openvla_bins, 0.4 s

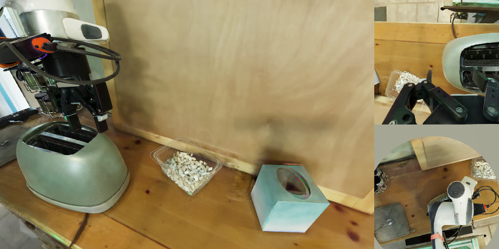R -218 11 385, 10 93 36, -93 -3 35, 77. Camera 466, 5 -82 -56

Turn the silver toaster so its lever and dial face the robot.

118 115 125 136 175 157 177
